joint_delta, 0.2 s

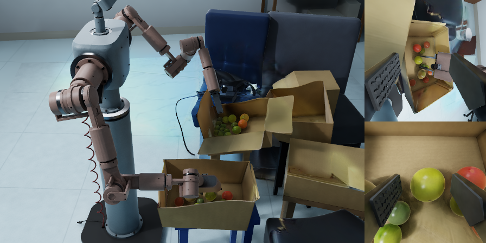R joints -76 73 81 -78 52 75 -89, 475 -206 92, 22 54 -81, 97 -7 22, 61. L joints -133 -96 144 -104 -31 88 -75, 504 -3 401, 32 -58 -75, -6 -81 59, 58. Camera 488 -1562 1400, -8 82 -56, 100 10 0

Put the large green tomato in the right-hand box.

R501495500482499516517501 L500500500500500500500501
